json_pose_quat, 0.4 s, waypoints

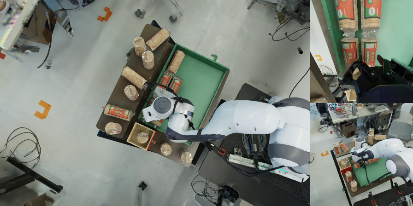R 668 149 56, -3 2 -100, -100 -9 3, 62. Camera 655 237 1225, 6 -11 -99, -85 -52 0
{"arm": {"position": [0.668, 0.149, 0.056], "rotation": [0.001, 0.736, -0.676, -0.019], "gripper": 0.062}}

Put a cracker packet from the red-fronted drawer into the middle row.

{"arm": {"position": [0.679, 0.202, 0.118], "rotation": [-0.169, 0.713, -0.654, -0.187], "gripper": 0.078}}
